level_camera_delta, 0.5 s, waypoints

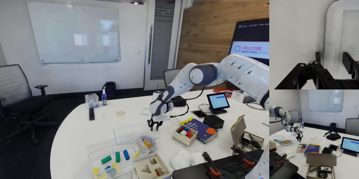R 190 703 916, 0 100 0, -97 0 -24, 46. Camera 720, 1 36 93, 100 -3 0

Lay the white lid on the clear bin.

R500499499499500500455
